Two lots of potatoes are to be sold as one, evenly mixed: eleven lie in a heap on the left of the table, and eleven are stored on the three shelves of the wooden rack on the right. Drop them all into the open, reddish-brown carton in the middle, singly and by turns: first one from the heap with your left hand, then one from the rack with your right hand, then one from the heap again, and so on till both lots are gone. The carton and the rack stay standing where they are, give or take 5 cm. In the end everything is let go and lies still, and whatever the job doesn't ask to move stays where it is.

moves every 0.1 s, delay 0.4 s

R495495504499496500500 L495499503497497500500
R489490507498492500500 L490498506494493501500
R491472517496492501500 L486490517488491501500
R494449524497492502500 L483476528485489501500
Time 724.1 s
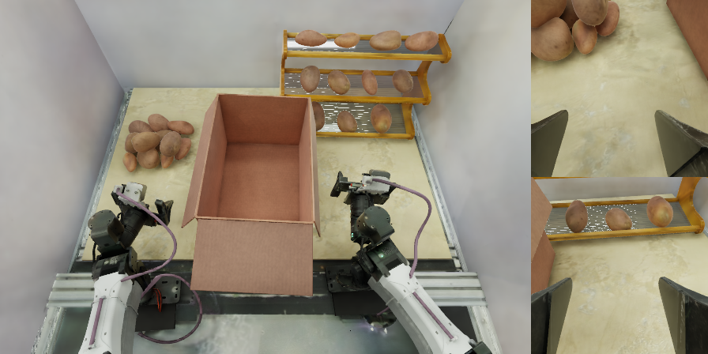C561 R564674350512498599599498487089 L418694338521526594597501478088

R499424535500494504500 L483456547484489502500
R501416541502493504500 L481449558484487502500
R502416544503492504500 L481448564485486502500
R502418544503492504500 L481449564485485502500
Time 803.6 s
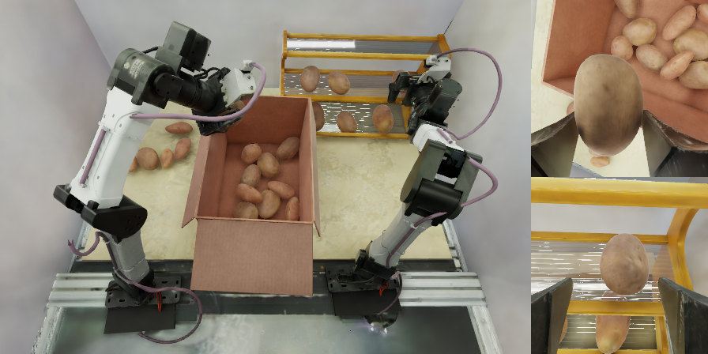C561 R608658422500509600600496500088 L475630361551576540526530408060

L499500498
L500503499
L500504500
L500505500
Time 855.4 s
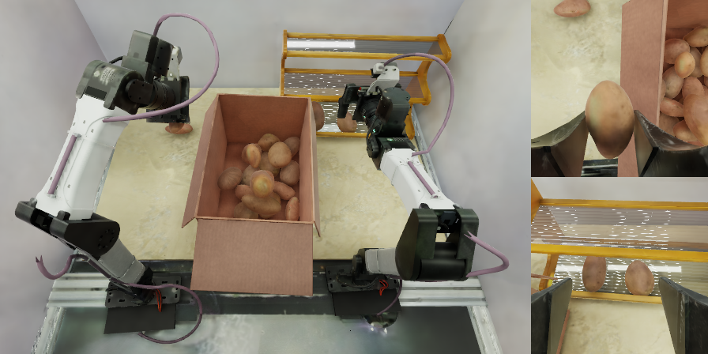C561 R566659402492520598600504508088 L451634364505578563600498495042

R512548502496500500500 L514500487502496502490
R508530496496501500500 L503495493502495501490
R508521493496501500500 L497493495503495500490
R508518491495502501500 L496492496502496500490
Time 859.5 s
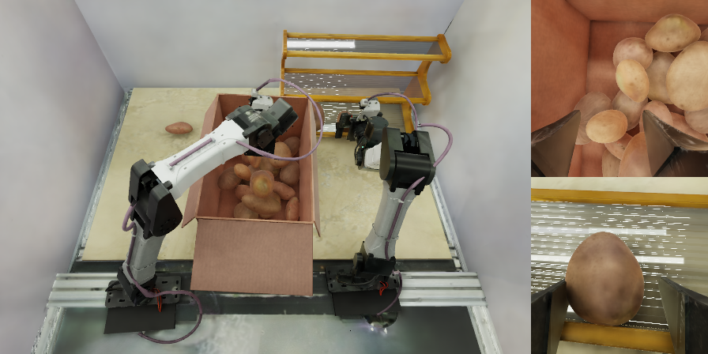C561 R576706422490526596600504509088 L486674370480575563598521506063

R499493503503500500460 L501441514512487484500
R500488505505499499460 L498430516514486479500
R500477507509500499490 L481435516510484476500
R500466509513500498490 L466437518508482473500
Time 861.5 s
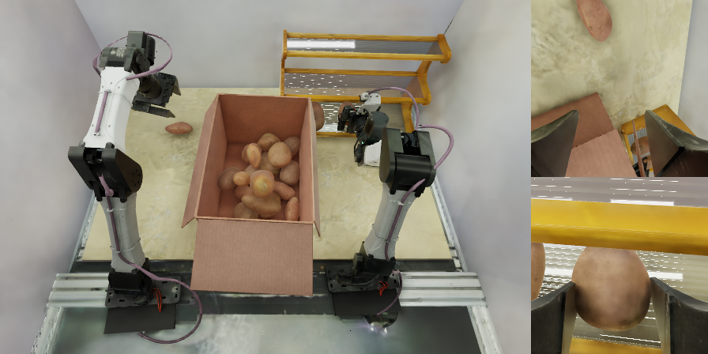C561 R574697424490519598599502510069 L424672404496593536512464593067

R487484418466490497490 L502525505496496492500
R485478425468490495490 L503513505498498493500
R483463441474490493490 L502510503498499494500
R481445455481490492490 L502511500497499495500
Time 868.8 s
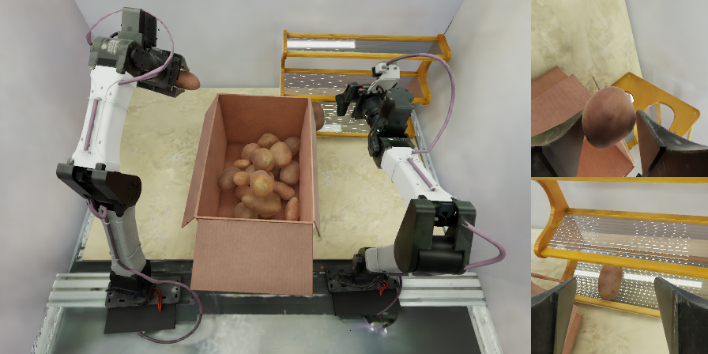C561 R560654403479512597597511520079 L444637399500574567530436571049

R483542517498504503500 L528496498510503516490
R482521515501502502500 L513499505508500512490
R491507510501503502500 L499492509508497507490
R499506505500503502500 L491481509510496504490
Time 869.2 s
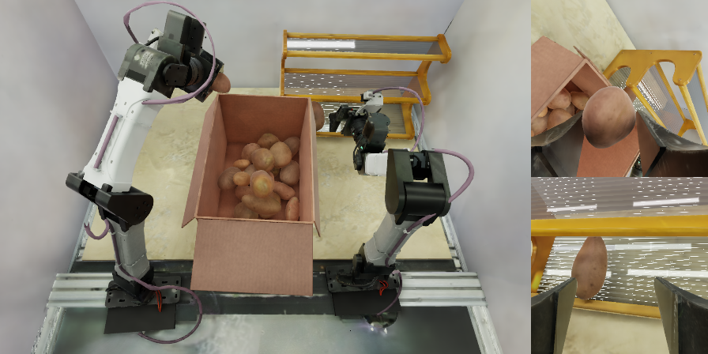C561 R562685411484516597597518514079 L468628388500564577556436553049

R502513500497503502500 L489476508510496502490
R502517498496502502500 L490477507510496501490
R501518497495502502500 L491477507509497501490
R500519497495501502500 L491478507509497501490
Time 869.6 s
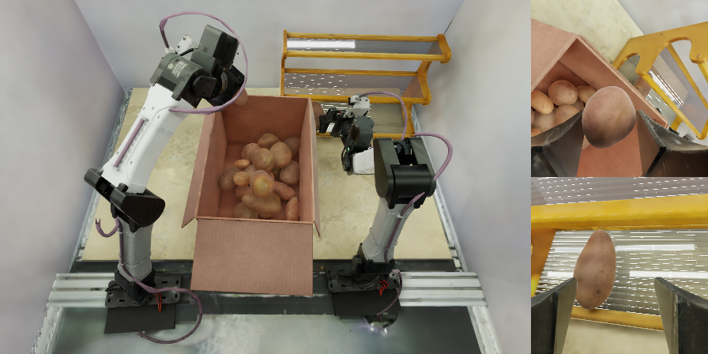C561 R556689416484513598597518513079 L476634387498564577565443550049

R500518497495501501500 L492477505509497500490
R500514497496500501500 L493479503507498499490
R499508497 L495482501505498498490
R499505497 L496485498503499498490
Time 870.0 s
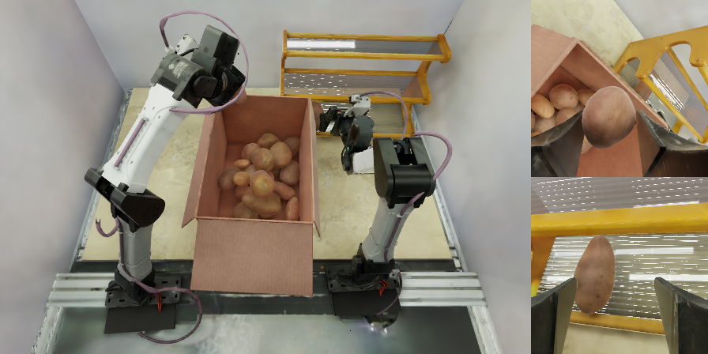C561 R557689416485513598597519512079 L476634388496563578566444549049

R499504497 L496486497503500498490
R499505497 L497491497
R499505497 L498497497
R499504497 L499503499
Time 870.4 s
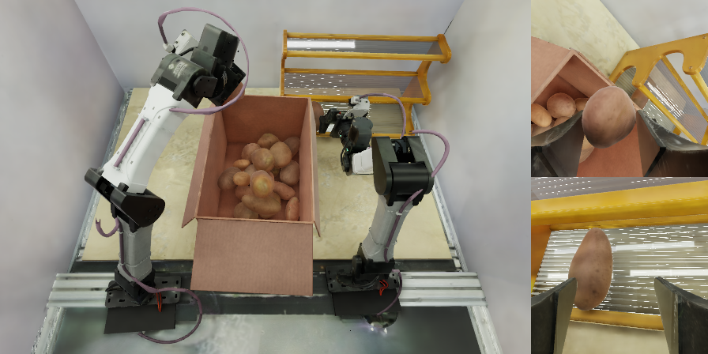C561 R557692416486514598597520511079 L475631390494559581566441548049

R500504498 L501508501
R500504498 L501510502
R500504498 L501508501
R500503498 L501505501
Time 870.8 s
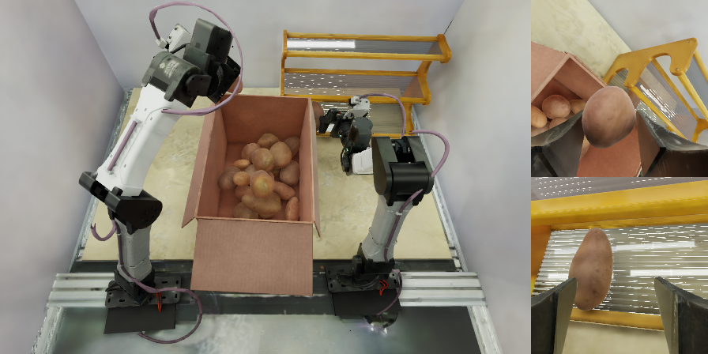C561 R557692416486514598597520511079 L474626388495556583564438546049

R500502499 L501503501
hold
hold
hold
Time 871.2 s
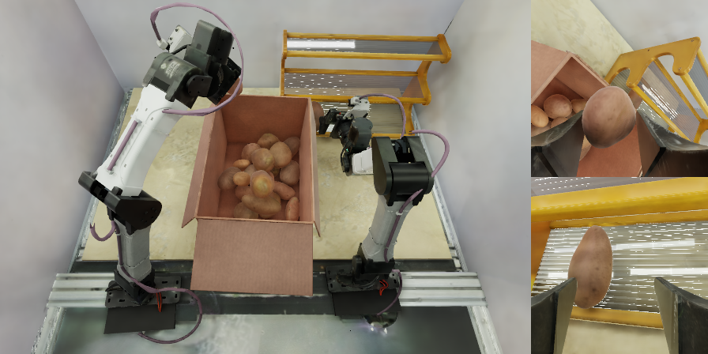C561 R557693416486516598597520511079 L474628389494557582565440547049

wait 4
R499502503500504498493 L501505501500498504490
R497504506499507497493 L500510501501495508490
R485510510498507497495 L511532498499494515490
R474513514498505496500 L523555494497495522490
R472510519500504496500 L536583489492498527490
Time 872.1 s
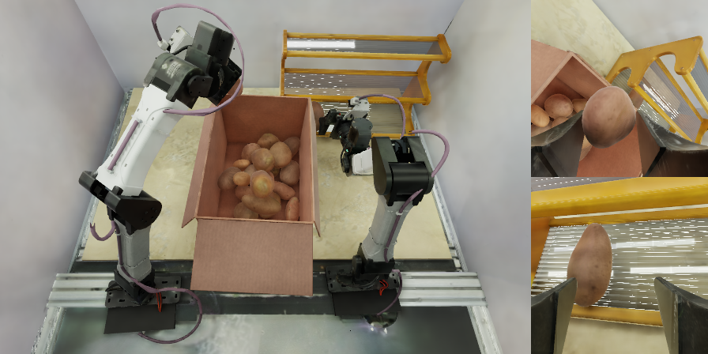C561 R557693415486516598597520511078 L474628389494557582565440546049

R475506521501503497500 L540601487490500530490
R487508523502503497500 L528598489491499528490
R495507525502503498500 L516587489493499525490
R500506523503503498500 L503560492496498519522
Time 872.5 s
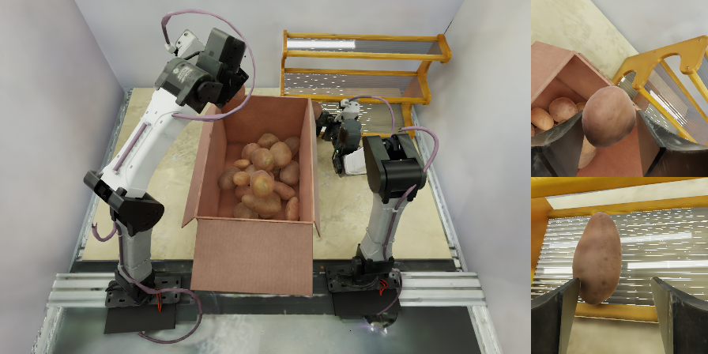C561 R550698416488520597598518508073 L478633387488556582570446547049

R501503521503503499500 L497540495499497515522
R501501514502502499500 L494524496500497511521
R501501509 L492521494498498511500
R501500505 L490518488494500512500
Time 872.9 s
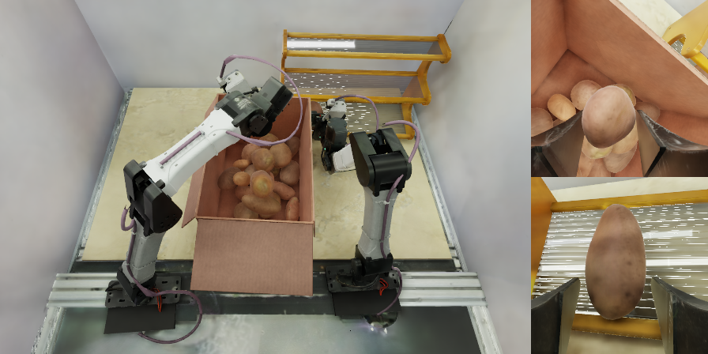C561 R544704422489521597598517508073 L490664381477563574583474549049

R501500505 L489513482492502513500
R501500505 L491494476490507511500
R501500505 L494473472490511507500
R501500504 L491448471490516500506
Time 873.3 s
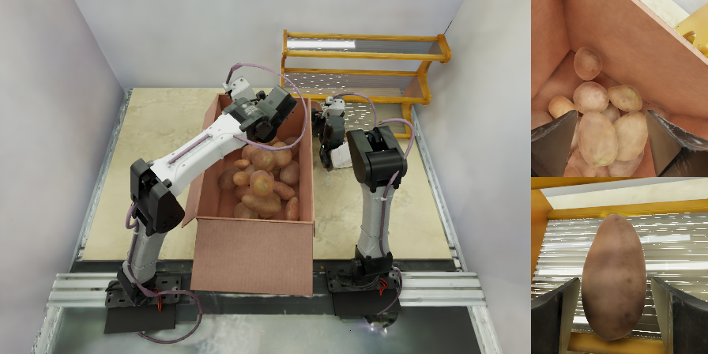C561 R544704425490519598598516507073 L490664382475560576583474549070

R501500502 L485435469490519495507
R500500501500501500460 L462438468488520494511
R500500501500501500460 L441441470488519492507
R500500501500501500460 L418459472486517494510
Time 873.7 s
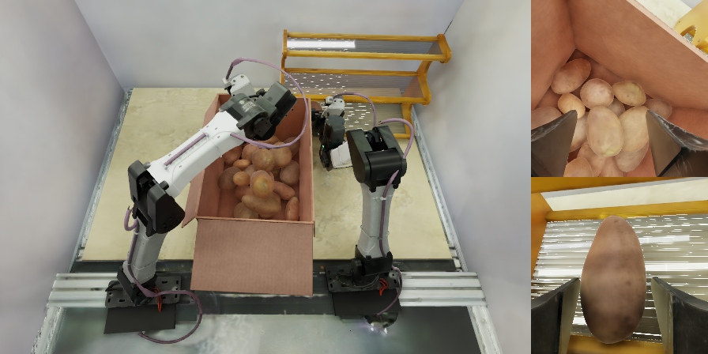C561 R545704425490519598599516507073 L490656379479563575587476544071

R502500500500501500460 L411477473484517496507
R501494502503501500460 L413498473483515498505
R501488504505500500460 L419510477482514497500
R501478505509501501490 L431517480484511498500
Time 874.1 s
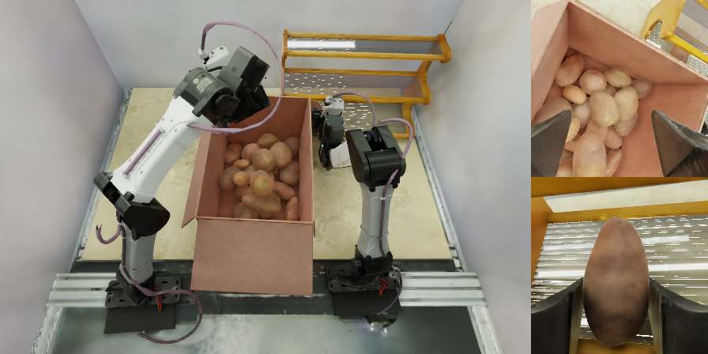C561 R544704426491519598599516506058 L476633374500566575588465531083

R500468506513500502490 L440516483486508497500
R501465506513500502490 L461516483489507497500
R500461505514500502490 L476514484490506497500
R500462505514500502490 L492514485491506498500
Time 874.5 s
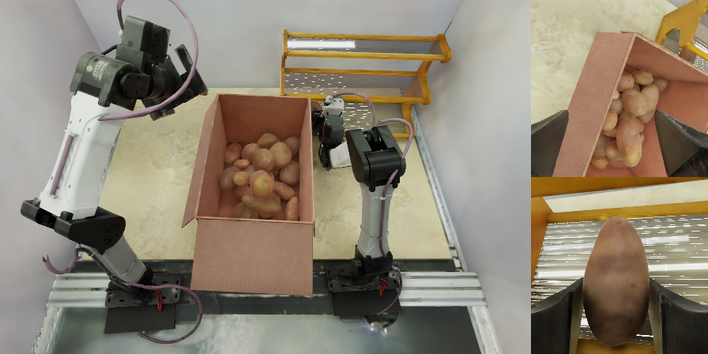C561 R544704426491519598599516506058 L445627371506572570588463531088

R500462505514500502490 L500513487492505499500
R500462505514500502490 L504513488493504499500
R500462505514500502490 L503512489493503499500
R499462505514500502490 L503512490494502499500
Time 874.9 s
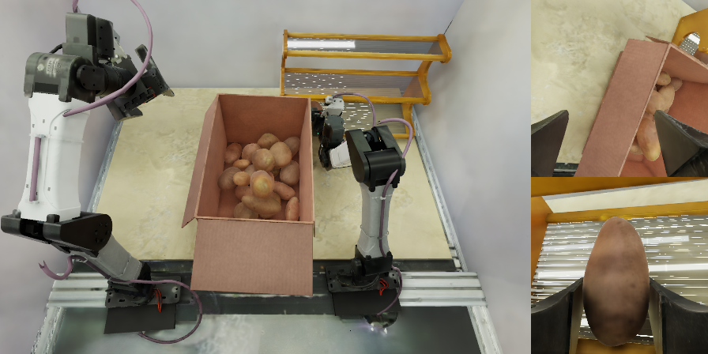C561 R544704426491519598599516506058 L432627369509574567587462531088

R499464504513500502490 L503512490494502500500
R496470502510498501490 L502511491494501500500
R494477501507496501490 L501506493496501500500
R499487496500492500490 L500503496
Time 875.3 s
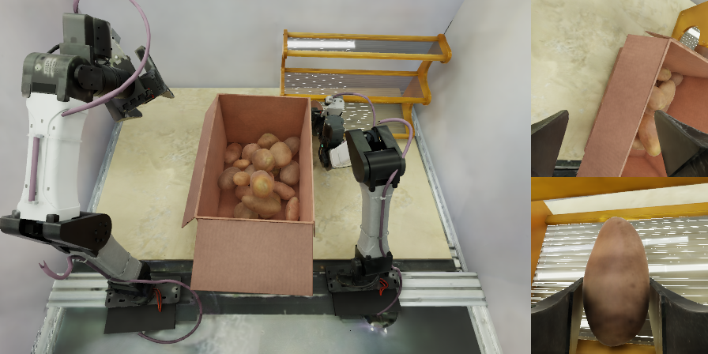C561 R544703426491517598599516506058 L433628369511574566588462529088

R505494491495489499490 L500502498
R521494478488488498490
R536494468483488497490
R543494444477487497490
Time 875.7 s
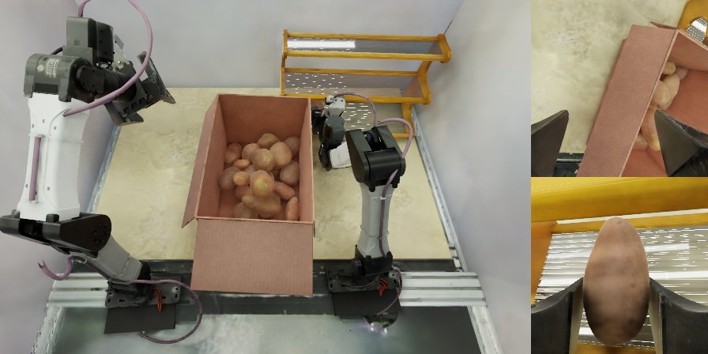C561 R544701426490514599598516507058 L433630366512578562588463530088

R539495425473486497490
R529489412474485497490
R522485409475484498490
R516477423482487498490
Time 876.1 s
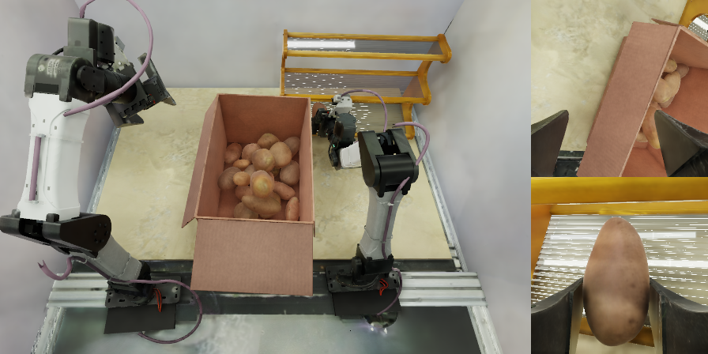C561 R551700420483524596598516513058 L433631366512578561588463530088

R513473437487489498490
R507482455490492499490
R500493467491493500490
R496504480491494501490
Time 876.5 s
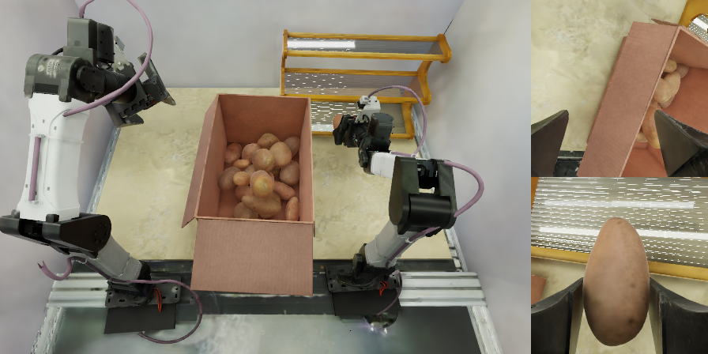C561 R565690399479541589598514517058 L433630366512578561588463530088

R495507488493495502490
R495504493496495502490
R496500496498496502490
R496498498499496502490
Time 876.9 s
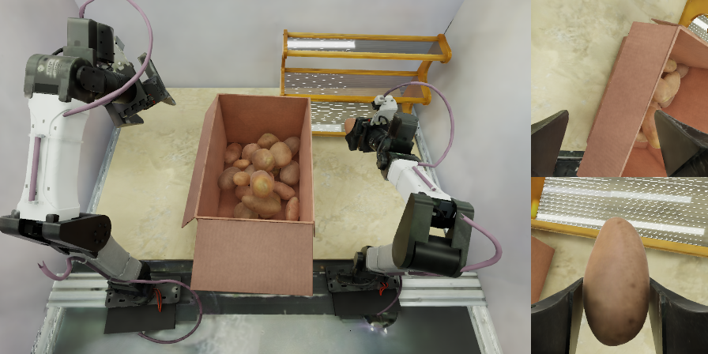C561 R570680387477546586597511521058 L433631366512578561588463530088

R497498498499497503490
R497497498499497502490
R499496500
R499496501
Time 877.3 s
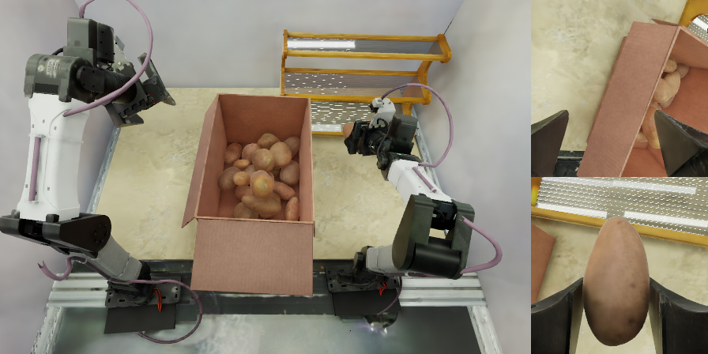C561 R569682385475549584597512522058 L433631366512578561588463530088

R500495503
R501495503
R501497502
hold
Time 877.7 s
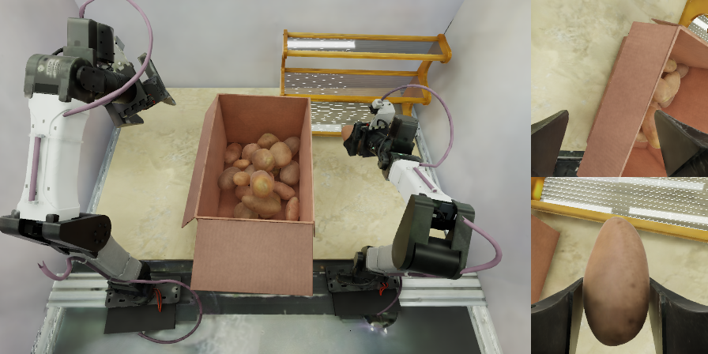C561 R568683384472550582596514524058 L433631366512578561588463530088

hold
hold
hold
R500501495496503500490
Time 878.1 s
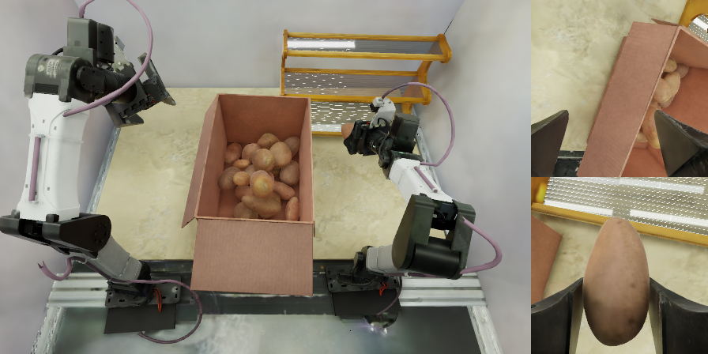C561 R568681385472549583596514524058 L433631366512578561588463530088

R499500490493505500490
R493482487494506499490
R488462487496507498490
R477438489501506497490
R471425490503506496490
R469425490504508496490
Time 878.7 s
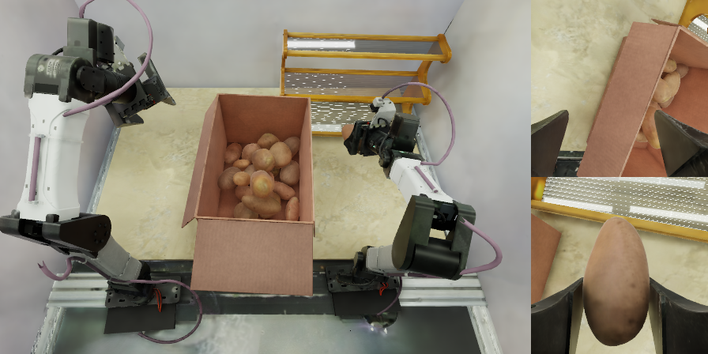C561 R569681384473552581596514523058 L433630366512578561588463530088

R469430489502510495490
R461441489501510496490
R453448490501509496490
R438466492499507497490
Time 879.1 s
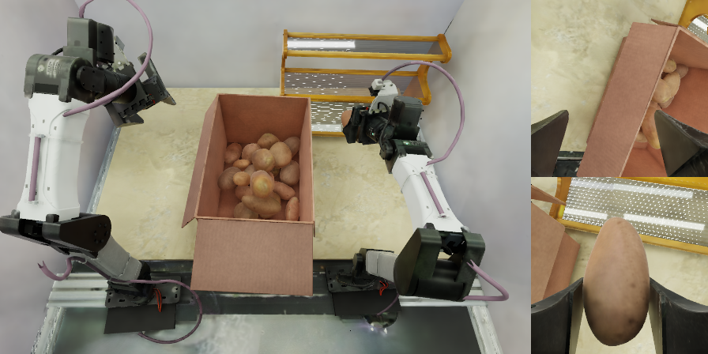C561 R560655382477546586597507522058 L433630366512578562588463530088

R427483495497505497490
R423514499493504496490
R422535500490504495490
R431553501489505495490
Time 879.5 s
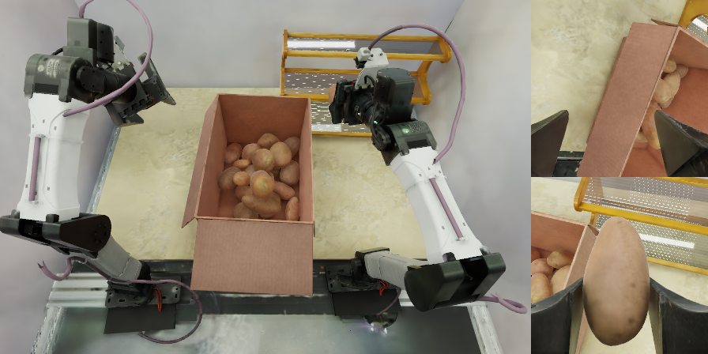C561 R544634379477540589597503524058 L433630366512578562588463530088

R436559502490505496490
R445565504492506496490
R451568505493506497490
R461567506495506497490
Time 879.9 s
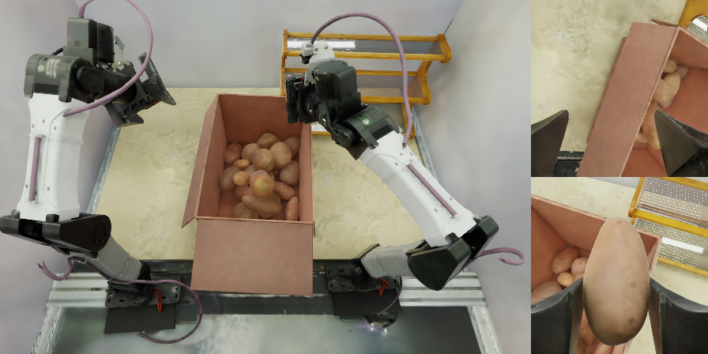C561 R512636375471547584595500532058 L433630366512578562588463530088

R470567505495506496490
R482554504496506496522
R489540503498506496522
R497528499498505496521
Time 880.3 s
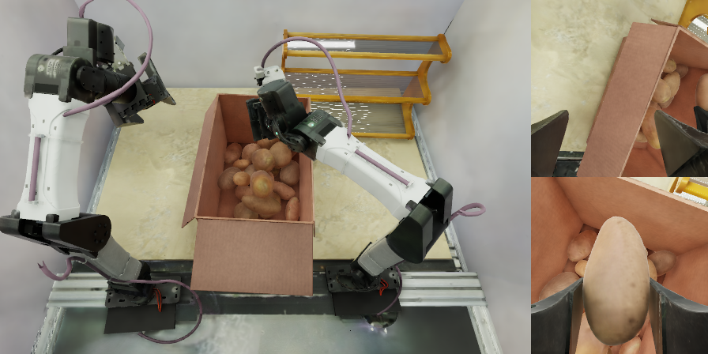C561 R495655375472557577594499535058 L433630366512578562588463530088

R504528494496504494500
R513531484490502489500
R520530476486500486500
R530513468481497486500
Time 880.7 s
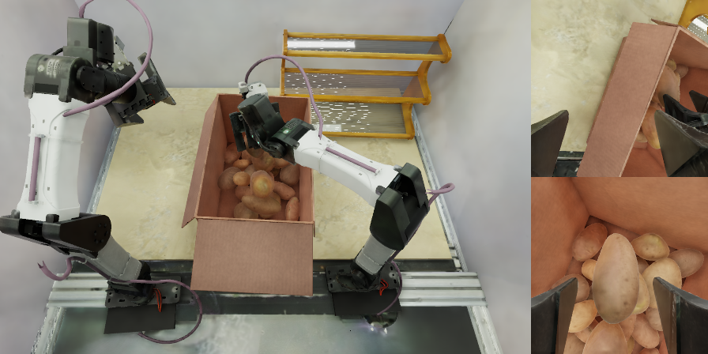C561 R489663376473558576594500534079 L433630366512578562588463530088

R536491464479495487500
R545464463479494492500
R554448462480494494500
R563446462481495496506
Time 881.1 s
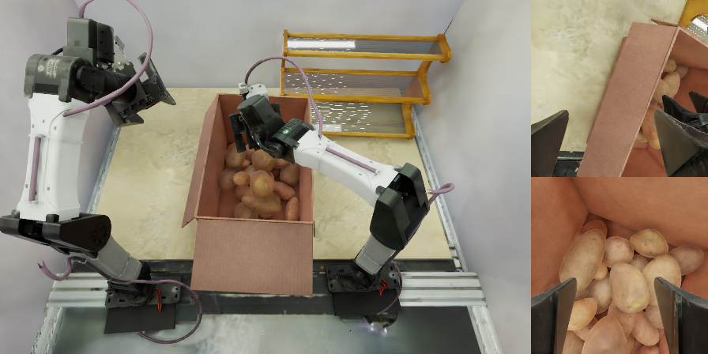C561 R491666373475564572594498535079 L433630366512578562588463530088

R565452462482495497506
R561470467483496497508
R556484473484498496500
R541498478486499495500
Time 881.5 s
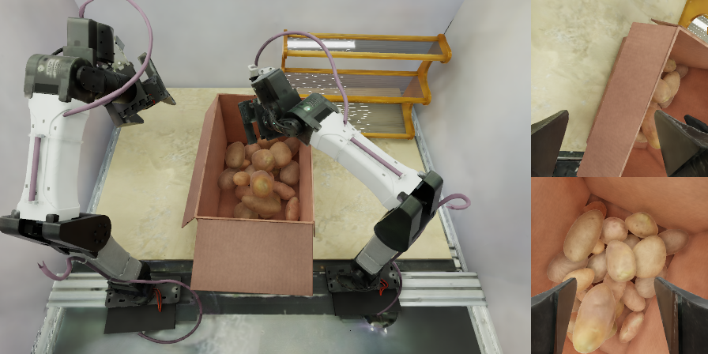C561 R501644369468569565592505540081 L433630366512578562588463530088

R529505483488499495500
R516515486489499495500
R508520489489499494500
R505522491490499494500
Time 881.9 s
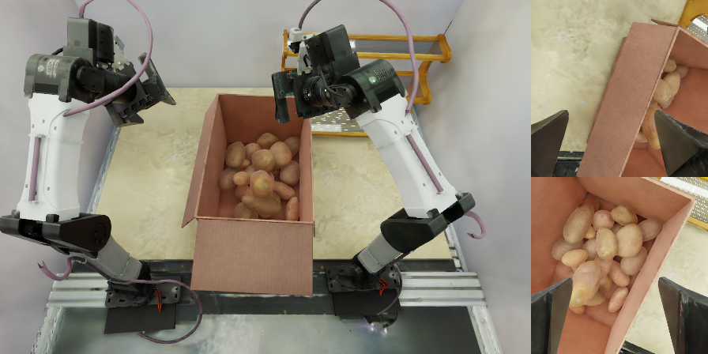C561 R518627366465570562592511539088 L433630366512578562588463530088

R505520493491500494500
R505520495492500494500
R505519496492501494500
R504518497493501495500
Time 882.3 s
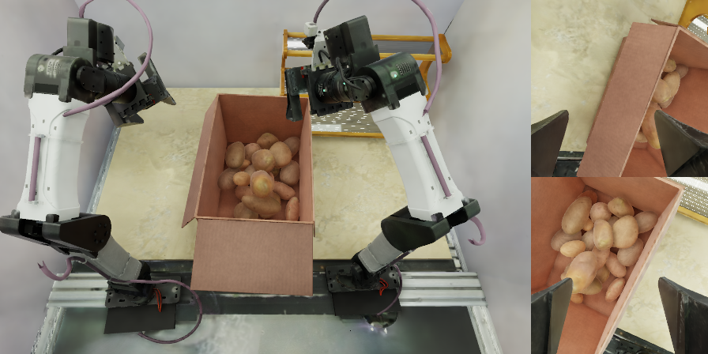C561 R521625364464571560591512540088 L433630366512578562588463530088

R503516499494501496500
R502511500496501497500
R501508500498501498500
R501506501
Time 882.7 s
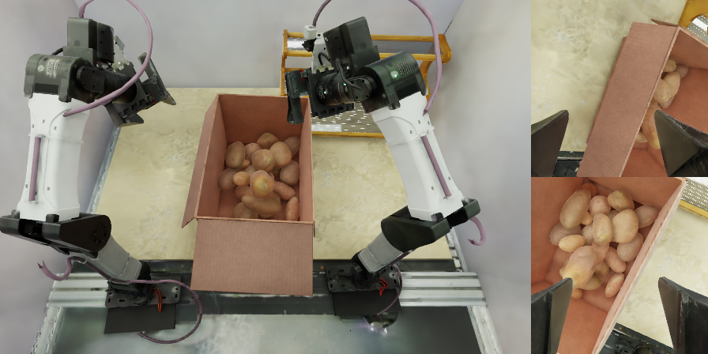C561 R521627362465575557591512540088 L433630366512578562588463530088

R501504501
R501500502
R500497502
R500497501
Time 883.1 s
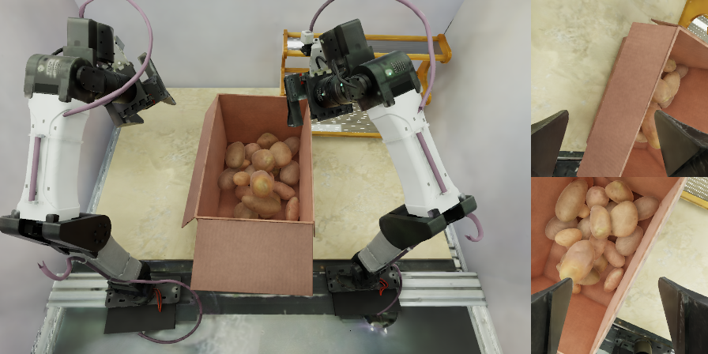C561 R522630362467577554591511540088 L433630366512578562588463530088

R499497501
R499497501
R499497501
R500497501
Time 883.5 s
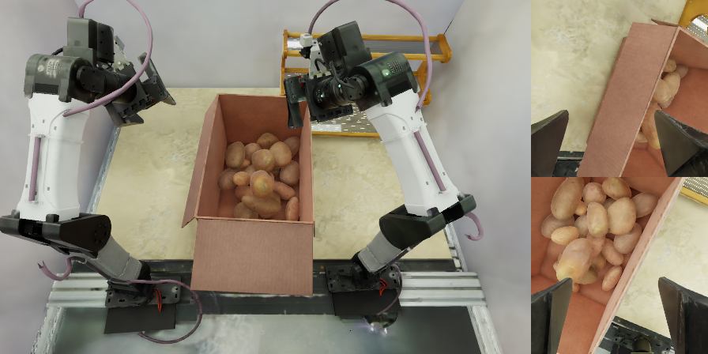C561 R522631362468578554592510539088 L433630366512578562588463530088

R500497501
R500498500
R499498500
hold
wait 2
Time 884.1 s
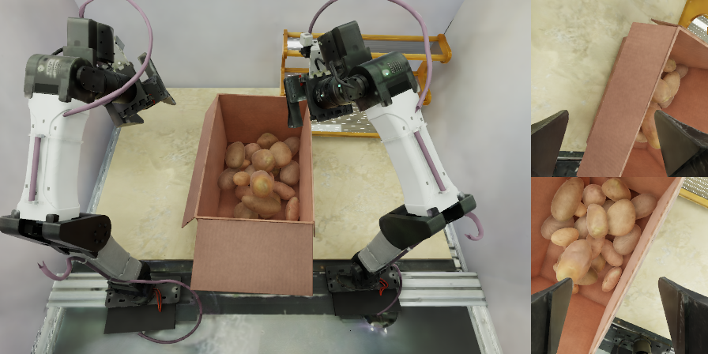C561 R522631362468578554592510539088 L433630366512578562588463530088

hold
hold
hold
hold
